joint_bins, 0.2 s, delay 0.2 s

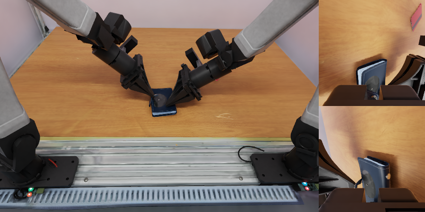R joints 32 103 40 9 -43 48, 200 -18 31, 1 80 -60, -3 -60 -80, 0. L joints -30 100 50 -12 35 -42, 226 36 46, 4 -68 -73, 4 -73 69, 0. Camera -196 31 425, 70 -3 -71, -3 -100 2

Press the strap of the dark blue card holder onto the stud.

128 128 128 128 128 128 0 127 130 128 131 128 127 1
